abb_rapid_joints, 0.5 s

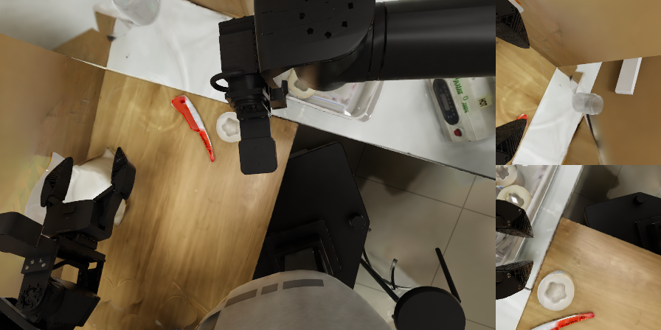R joints -68 -40 86 -109 18 -7 85, 339 -79 100, -12 3 -99, 25 97 0, 32. L joints 24 23 19 -158 62 73 32, 367 221 197, 79 -13 -60, -17 -99 -1, 92. Camera 281 -103 700, -6 15 -99, -35 -93 -12
T_ROB_R: MoveAbsJ [-67.7,-40.3,86.5,-109.0,17.8,-6.8,84.5], vmax, fine, tool0;
T_ROB_R: g_MoveTo 31.7;
T_ROB_L: MoveAbsJ [24.4,23.5,18.9,-158.2,62.2,73.5,31.8], vmax, fine, tool0;
T_ROB_L: g_MoveTo 92.4;

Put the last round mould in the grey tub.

T_ROB_R: MoveAbsJ [-69.6,-36.1,90.6,-110.0,20.7,-4.6,83.6], vmax, fine, tool0;
T_ROB_R: g_MoveTo 30.8;
